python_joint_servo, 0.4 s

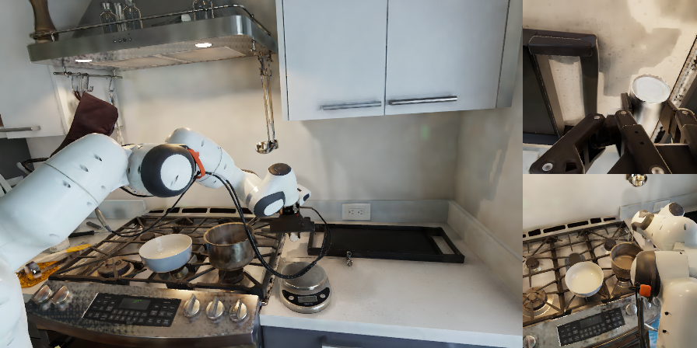R joints 0 57 -2 -72 28 154 -51, 853 -10 69, 44 16 -88, -45 89 -6, 32. Camera -12 -566 587, 75 61 -25, 61 -79 -8
arm.servo_j([-0.007, 0.995, -0.028, -1.254, 0.485, 2.692, -0.899])
arm.gripper.move(0.032)

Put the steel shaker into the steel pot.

arm.servo_j([0.020, 0.833, -0.058, -1.427, 0.472, 2.672, -0.869])
arm.gripper.move(0.000)
